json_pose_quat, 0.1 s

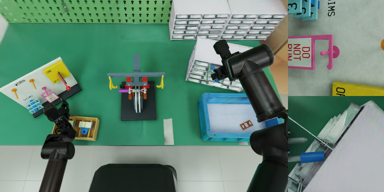R 623 -365 206, 33 5 -94, 38 -92 9, 20. L 507 468 83, 77 58 -28, 60 -80 0, 80. Camera 138 -19 990, 43 1 -90, 2 -100 0
{"right": {"position": [0.623, -0.365, 0.206], "rotation": [0.010, 0.966, 0.196, 0.168], "gripper": 0.020}, "left": {"position": [0.507, 0.468, 0.083], "rotation": [0.191, -0.759, -0.254, -0.568], "gripper": 0.080}}

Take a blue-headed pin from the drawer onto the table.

{"right": {"position": [0.622, -0.367, 0.201], "rotation": [0.012, 0.967, 0.195, 0.166], "gripper": 0.021}, "left": {"position": [0.506, 0.468, 0.083]}}
